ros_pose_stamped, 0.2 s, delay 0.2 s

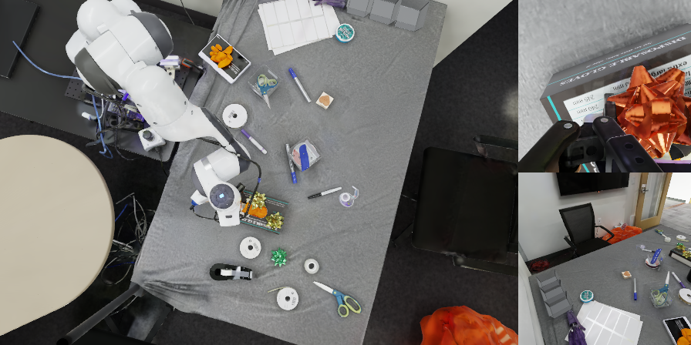R 485 -360 70, 0 0 -100, 38 92 0, 51. Camera 601 -371 1312, -4 12 -99, 96 30 0
pose: {position: {x: 0.4855, y: -0.3599, z: 0.0700}, orientation: {x: -0.195, y: -0.981, z: 0.002, w: 0.002}}
gripper: {position: 0.0512}

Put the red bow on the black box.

pose: {position: {x: 0.4842, y: -0.3581, z: 0.0725}, orientation: {x: -0.194, y: -0.981, z: -0.002, w: 0.002}}
gripper: {position: 0.0884}
